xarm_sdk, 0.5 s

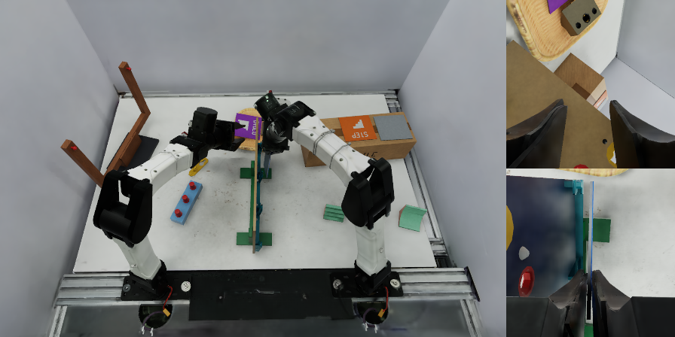R 380 -36 158, 44 12 -89, -4 -99 -15, 3. L 448 60 157, 68 -39 -62, 64 -8 76, 42. Camera -161 5 959, 51 1 -86, -1 -100 -2
right.set_servo_cartesian([379.6, -35.9, 157.7, -170.2, -25.6, -6.5])
right.set_gripper_position(25)
left.set_servo_cartesian([447.8, 59.5, 157.3, 128.9, 11.4, 69.2])
left.set_gripper_position(400)

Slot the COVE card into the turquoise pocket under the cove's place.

right.set_servo_cartesian([380.7, -61.3, 205.2, -160.8, -28.5, -11.9])
right.set_gripper_position(0)
left.set_servo_cartesian([349.7, 89.3, 285.2, 115.5, 27.1, 43.0])
left.set_gripper_position(395)
